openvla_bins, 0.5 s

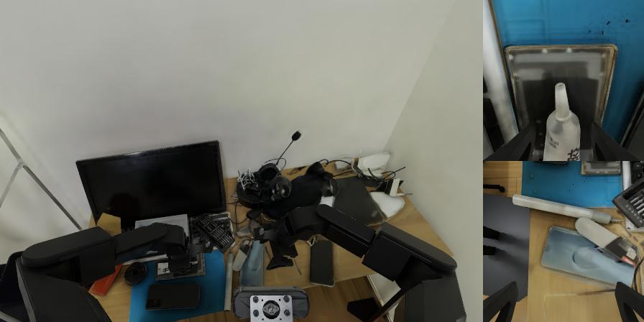R 76 279 859, -51 67 53, -18 -69 70, 83. L -192 344 952, 2 69 72, 15 71 -68, 47. Camera 946, -1 -69 -72

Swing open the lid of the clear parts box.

128 128 128 128 128 128 213 107 107 115 170 122 134 123
